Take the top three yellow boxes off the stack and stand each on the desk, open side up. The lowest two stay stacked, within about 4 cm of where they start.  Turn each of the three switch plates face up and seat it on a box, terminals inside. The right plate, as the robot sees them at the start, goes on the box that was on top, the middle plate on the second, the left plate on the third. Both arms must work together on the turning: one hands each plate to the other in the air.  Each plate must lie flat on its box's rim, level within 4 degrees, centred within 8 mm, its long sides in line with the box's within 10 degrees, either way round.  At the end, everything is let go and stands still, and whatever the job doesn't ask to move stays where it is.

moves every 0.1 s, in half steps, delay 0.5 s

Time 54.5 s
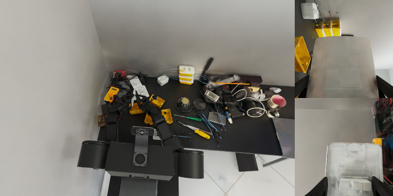C558 R479762416429496570499600506054e554780317 L477763414576500564500400500080e434785309

R555480465 L515508481501502510490
R560478467 L516510477503502518490
R568474468 L516512471504504520490
R570474470 L515520465504502522490
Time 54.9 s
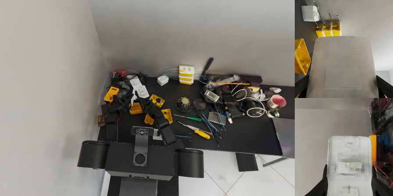C558 R488763407429497570500600505054e561781310 L475763415576501565502400499080e432784309

R568470470 L517524463504502526490
R568470470 L523522460502506526490
R568470470e533490459 L521520458504504528490
R568472470e529490458 L523518456507504532490
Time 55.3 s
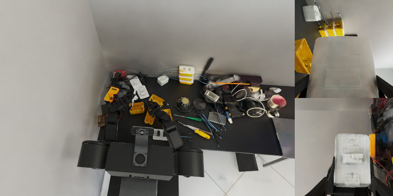C558 R500760401429496570500600505054e570780302 L478763413576505564511401496080e429784309

R549476480 L521518458502504522490
R533484487 L523516458504506524490
R523488488 L521520456507504534490
R517496491 L528522446507506536490
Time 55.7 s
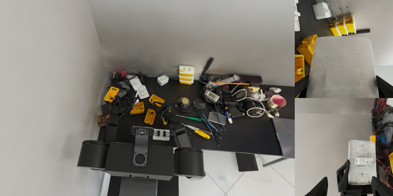C558 R512755396428497570500600505054e578778296 L480766409574518565530405492080e425783308

R510500495 L530520445507506536490
L532520445507506536490
L532520445507508536490
L534522443505508534490
